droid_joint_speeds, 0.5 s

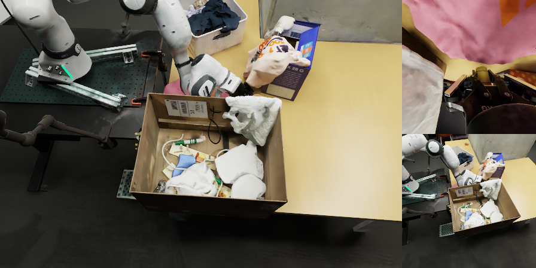R joints 21 85 -37 -82 -12 211 46, 796 -41 36, 77 -11 -63, 5 99 -12, 42. Camera 621 -731 1046, -5 46 -89, 99 10 0

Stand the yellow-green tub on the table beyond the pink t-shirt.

[-0.08, 0.04, 0.13, 0.08, 0.14, -0.01, -0.07, 0.98]
